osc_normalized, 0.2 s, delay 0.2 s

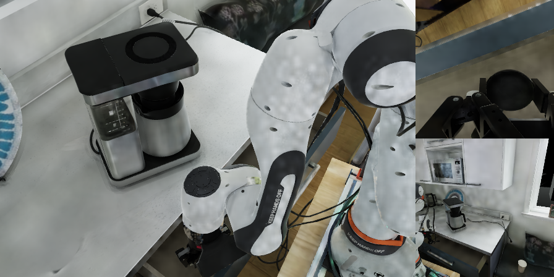R 318 215 104, 0 0 -100, 46 89 0, 54. Camera 96 567 1057, 33 -56 -76, -86 -51 0

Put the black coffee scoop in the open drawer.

[0.017, -0.001, -0.053, 0.000, 0.000, 0.000, 0.68]
